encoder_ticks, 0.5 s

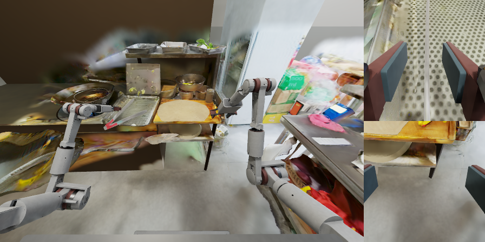R joints 153 -96 -92 -89 -3 118 1, 696 -222 122, 56 2 -83, 4 -100 0, 78. L joints -120 -78 98 -105 -13 76 -6, 819 439 103, 84 -10 -54, -12 -99 0, 35. Torso joints 387. Base. Head 0 38. Camera 112 -1 554, 78 0 -62, 0 -100 0
3784,953,996,1035,2009,3390,2064,78,680,1156,3161,849,1902,2912,1982,35,387,0,0,2048,2048,2480

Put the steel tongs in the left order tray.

3784,953,996,1035,2009,3390,2064,78,697,1150,3162,874,1909,2871,1989,27,387,0,0,2048,2048,2478
